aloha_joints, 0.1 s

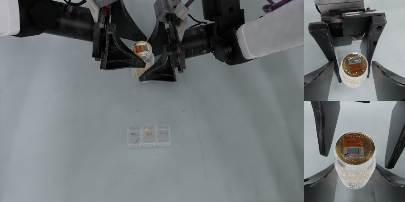R joints 19 136 78 24 -75 -34, 415 1 37, -9 98 -15, 99 10 3, 50. L joints -19 128 88 -9 69 45, 417 -1 90, -9 -96 -26, -100 8 3, 61. Camera 96 -14 459, 48 0 -88, -6 -100 -3
[-0.339, 2.239, 1.539, -0.156, 1.205, 0.785, 0.72, 0.327, 2.365, 1.362, 0.411, -1.301, -0.595, 0.59]

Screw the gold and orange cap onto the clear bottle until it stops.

[-0.360, 2.113, 1.384, 0.159, 1.076, 0.535, 0.72, 0.344, 2.308, 1.224, 0.692, -1.125, -0.378, 0.10]
